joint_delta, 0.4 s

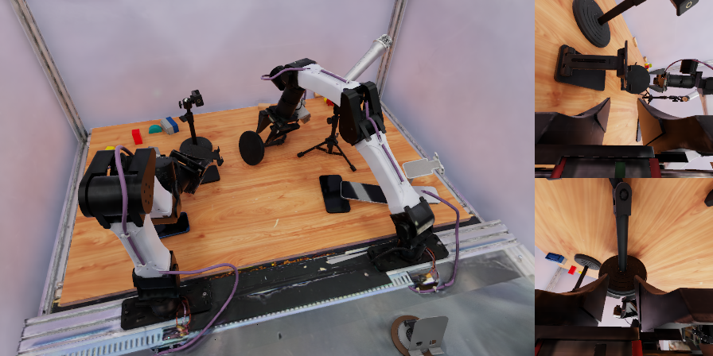R joints 21 145 139 -71 -17 88, 467 -37 86, 9 35 -93, -90 -38 -23, 45. L joints -9 86 17 55 13 -62, 348 177 98, 89 -38 -25, 4 -47 88, 49. Camera -403 163 779, 69 -16 -70, -23 -97 0

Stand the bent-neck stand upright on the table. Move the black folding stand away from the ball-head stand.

R505503458548498505499 L491567539529497499499
